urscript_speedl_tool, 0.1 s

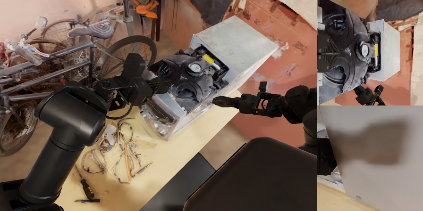R 292 720 356, -74 55 38, 44 83 -35, 0. L 33 481 309, 67 54 51, 59 2 -80, 0. Camera 816, 0 91 42, 100 0 0

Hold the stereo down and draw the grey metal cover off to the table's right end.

speedl(in_tool([0.020, -0.004, 0.001, 0.00, 0.00, 0.00]), a=5) # right
rq_move(255) # right
speedl(in_tool([0.000, 0.000, 0.000, 0.01, -0.02, 0.01]), a=5) # left
rq_move(255) # left
